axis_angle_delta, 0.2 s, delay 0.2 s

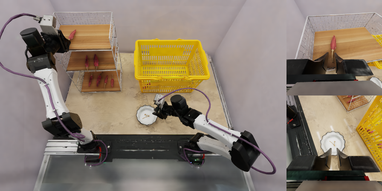R 188 -58 122, 33 81 -49, 93 -38 -1, 21. L 433 400 432, 97 -11 -22, -11 -99 2, 22. Camera -162 17 957, 48 -1 -88, 0 -100 1

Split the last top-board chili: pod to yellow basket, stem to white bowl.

right position: 0.0 0.0 0.0; gripper: 2.2
left position: -0.2 -0.1 0.1; rotation: -0.33 -0.09 0.94 0.2
